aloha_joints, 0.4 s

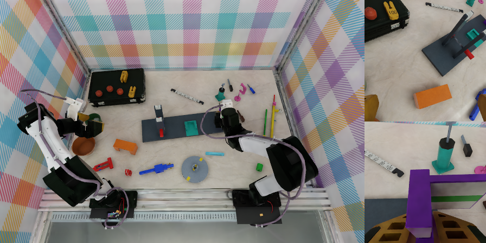R joints 25 85 32 22 16 9, 378 -178 100, 86 10 -50, 12 -99 1, 14. L joints 41 77 74 -81 50 63, 258 357 240, 55 -54 -64, -50 -82 26, 93. Camera -163 1 960, 50 1 -87, -1 -100 -1
[0.713, 1.339, 1.283, -1.408, 0.877, 1.096, 1.00, 0.438, 1.485, 0.560, 0.384, 0.271, 0.155, 0.15]

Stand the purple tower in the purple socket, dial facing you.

[0.713, 1.339, 1.283, -1.408, 0.877, 1.096, 1.00, 0.439, 1.490, 0.547, 0.411, 0.274, 0.153, 0.32]
